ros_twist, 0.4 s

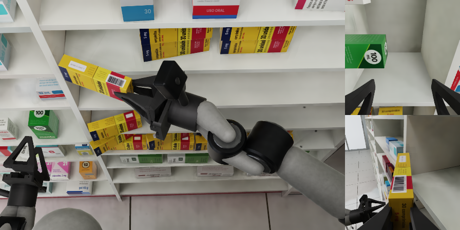R 337 140 182, 40 92 -6, 92 -40 1, 16. L 340 369 -89, 100 -9 1, -1 1 100, 70. Camera 16 70 810, 40 -1 -92, -3 -100 0

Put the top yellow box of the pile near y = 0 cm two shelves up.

right_twist: {linear: {x: 0.053, y: 0.014, z: -0.005}, angular: {x: 0.01, y: 0.02, z: -0.26}}
right_gripper: {position: 0.009}
left_twist: {linear: {x: 0.000, y: 0.000, z: 0.000}, angular: {x: 0.00, y: 0.00, z: 0.00}}
left_gripper: {position: 0.069}
